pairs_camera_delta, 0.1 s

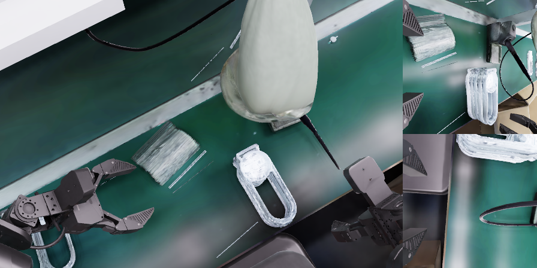R 310 163 995, -9 10 99, 83 -54 13, 82. L -117 110 973, 69 -14 71, 42 88 -23, 85. Camera 1051, 0 -28 -96

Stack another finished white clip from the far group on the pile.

R: position x=+0 y=+0 z=+0 rotation rx=+0.0 ry=+0.0 rz=+0.0 grip=+1 | L: position x=-34 y=+6 z=+2 rotation rx=-0.1 ry=-0.2 rz=-0.2 grip=+1
